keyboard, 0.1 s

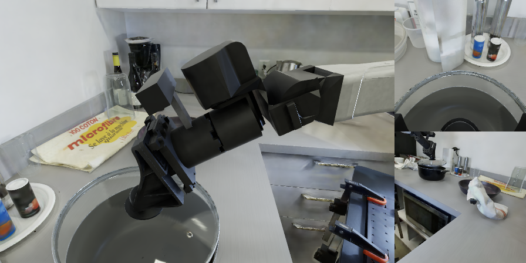R -76 229 238, -88 48 -2, -2 0 100, 42. Camera 419, 1 45 89, 100 -2 0

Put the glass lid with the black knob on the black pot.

> d1 r1 x42
